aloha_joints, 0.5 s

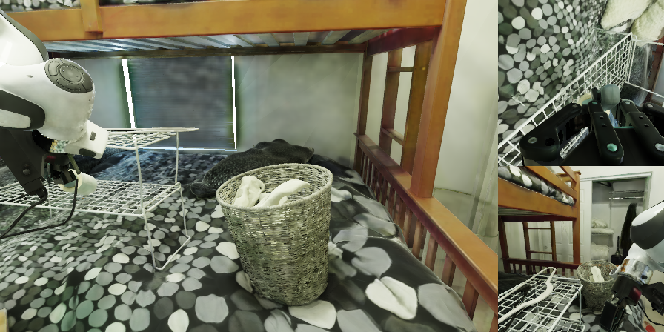R joints 48 -26 -7 -161 70 141 -36, 249 358 295, -14 73 -66, -29 61 74, 18. Camera 219 -467 524, 58 76 -30, 79 -61 -1
[0.837, -0.461, -0.123, -2.814, 1.226, 2.462, -0.622, 0.20]

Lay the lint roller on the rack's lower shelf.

[0.953, -0.149, -0.119, -2.700, 2.110, 2.537, -1.391, 0.00]
